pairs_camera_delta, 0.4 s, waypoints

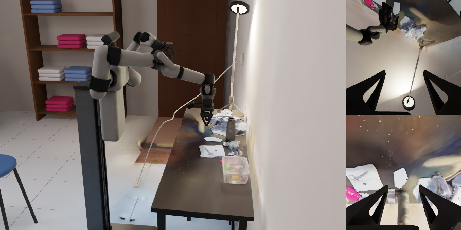R 186 36 1961, 0 94 34, 14 -34 93, 73. L -1 -327 2026, 80 58 13, -21 8 97, 89. Camera 807, 0 -94 -34

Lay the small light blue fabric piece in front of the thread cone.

R: position x=-1 y=+3 z=-3 rotation rx=-0.4 ry=+0.4 rz=+0.3 grip=+1
